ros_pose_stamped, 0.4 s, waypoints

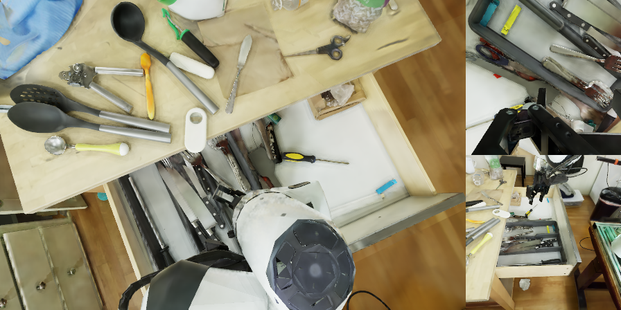R 521 -176 62, 17 5 -98, 70 69 15, 71. Camera 533 -155 622, 15 -5 -99, -32 -95 0
pose: {position: {x: 0.5212, y: -0.1764, z: 0.0619}, orientation: {x: 0.387, y: 0.918, z: 0.056, w: 0.066}}
gripper: {position: 0.0709}

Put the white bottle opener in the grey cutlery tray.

pose: {position: {x: 0.7058, y: -0.1262, z: 0.0770}, orientation: {x: 0.172, y: 0.985, z: -0.002, w: -0.001}}
gripper: {position: 0.0654}
